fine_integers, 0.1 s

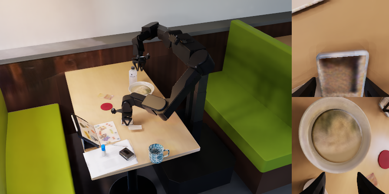R 236 -274 209, 15 52 -84, 87 34 36, 39. L 442 56 17, 0 -1 -100, -34 -94 1, 60. Camera 834 1478 1225, -29 -77 -56, -94 35 0
23623,-27412,20927,-15110,-24444,-8105,3877,44190,5611,1677,30879,-5446,81,6038

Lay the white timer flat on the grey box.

24012,-28105,20902,-15330,-24478,-7999,4014,44176,5601,1543,30878,-5452,73,2058
